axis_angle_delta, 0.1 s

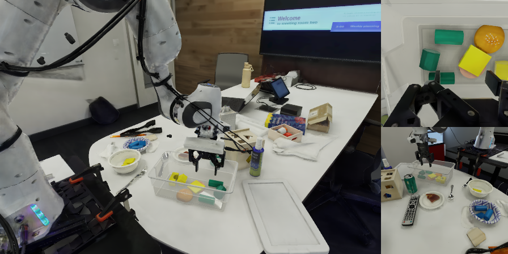R 526 -158 107, -6 -3 -100, -43 90 0, 72. Camera 13 -581 631, 64 63 -44, 69 -72 -2

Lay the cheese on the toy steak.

position: -0.5 1.8 0.2; rotation: 0.02 0.13 -0.99 13.5; gripper: 7.2
